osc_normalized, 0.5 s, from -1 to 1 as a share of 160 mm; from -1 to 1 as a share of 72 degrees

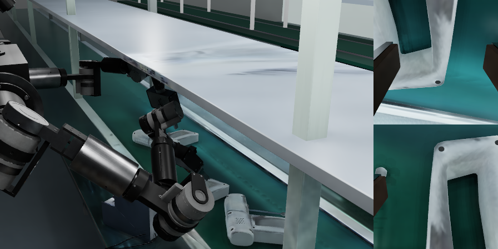R 561 -185 80, 65 21 -73, 31 -95 0, 74. L 666 290 82, 31 11 -94, -35 94 0, 49. Camera -33 -1428 730, 39 86 -33, 91 -41 0

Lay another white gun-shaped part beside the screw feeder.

[0.011, 0.026, -0.165, 0.000, -0.001, 0.007, -0.36, 0.000, 0.000, 0.000, 0.000, 0.000, 0.000, -0.34]
